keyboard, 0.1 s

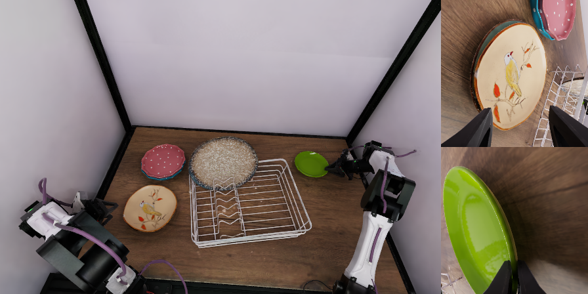R 504 833 628, -58 71 40, 65 70 -29, 3. L -350 730 361, 43 65 63, 49 -75 44, 44. Camera 859, 2 74 67, 100 -2 0

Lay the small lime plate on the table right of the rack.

R> x3
